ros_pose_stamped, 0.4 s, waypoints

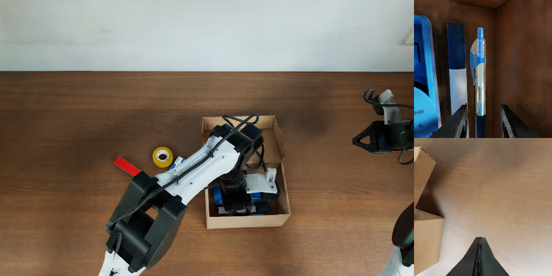R 431 -361 144, 32 48 -82, 20 -88 -43, 1. L 290 -84 41, -35 -26 -90, -93 -4 38, 29. Camera 35 17 868, 49 -2 -87, -1 -100 2
right_pose: {position: {x: 0.4313, y: -0.3611, z: 0.1442}, orientation: {x: -0.952, y: -0.060, z: -0.183, w: 0.239}}
right_gripper: {position: 0.0013}
left_pose: {position: {x: 0.2902, y: -0.0839, z: 0.0415}, orientation: {x: 0.721, y: -0.656, z: -0.045, w: 0.220}}
left_gripper: {position: 0.0292}

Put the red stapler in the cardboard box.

right_pose: {position: {x: 0.4315, y: -0.3611, z: 0.1441}, orientation: {x: -0.952, y: -0.060, z: -0.183, w: 0.239}}
right_gripper: {position: 0.0014}
left_pose: {position: {x: 0.2972, y: -0.0756, z: 0.1569}, orientation: {x: 0.755, y: -0.619, z: -0.013, w: 0.216}}
left_gripper: {position: 0.0291}
